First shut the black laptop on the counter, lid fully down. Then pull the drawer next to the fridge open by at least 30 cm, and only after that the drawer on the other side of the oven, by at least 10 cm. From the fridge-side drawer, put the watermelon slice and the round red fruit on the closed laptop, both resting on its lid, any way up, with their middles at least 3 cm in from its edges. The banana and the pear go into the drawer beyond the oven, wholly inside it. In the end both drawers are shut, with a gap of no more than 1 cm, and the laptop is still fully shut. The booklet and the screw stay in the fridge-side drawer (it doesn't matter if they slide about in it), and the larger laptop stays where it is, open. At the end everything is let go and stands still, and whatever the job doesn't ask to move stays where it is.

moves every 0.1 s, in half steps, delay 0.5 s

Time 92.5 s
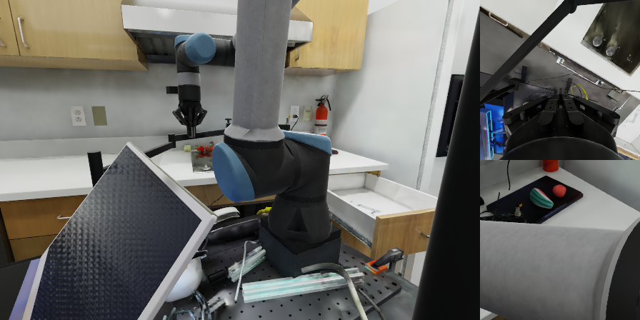C514 R464529455500600500578500563001

R655524495504544505499
R655524489504544507499
R653528481502544508499
R651528475504544507499
R648530466505544509499
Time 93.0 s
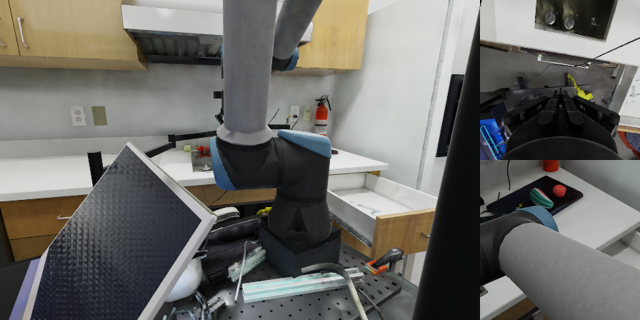C514 R500534459498600501595501532001

R649530460507544508499
R646534452505544511499
R643534447505544511499
R638536440507544510499
R635536434507542510499
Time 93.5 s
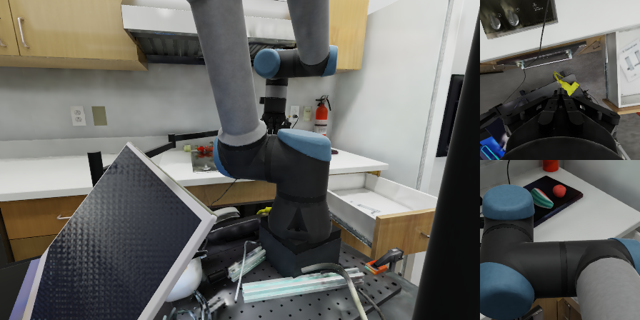C514 R532539456495600504600505502001

R634538431507542510499
R633536429508540512499
R633538427510542512499
R633538427510540512499
R635538428508542512499
